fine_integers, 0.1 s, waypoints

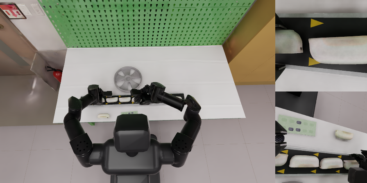R 429 -16 203, -10 49 -87, 98 19 -1, 12. L 483 331 46, -4 7 -100, -100 -9 3, 64. Camera -23 -20 1427, 40 -1 -92, 0 -100 1
42900,-1615,20338,-17230,-20783,-4497,1157,48328,33065,4585,-22934,21077,1197,6416

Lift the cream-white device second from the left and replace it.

42825,-1573,20316,-17233,-20784,-4531,0,49225,34552,5348,-22963,20600,903,6440
